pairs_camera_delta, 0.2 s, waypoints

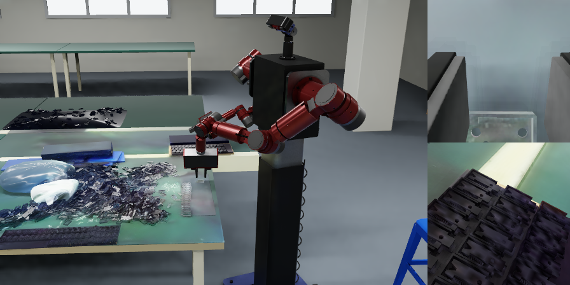R -97 -42 2332, -85 50 -17, -46 -55 69, 78. L -58 141 2003, -2 69 72, 100 -1 3, 27. Camera 855, 0 -94 -34

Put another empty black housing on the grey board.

L: position x=-1 y=-5 z=-7 rotation rx=-0.2 ry=-0.1 rz=+0.1 grip=-3
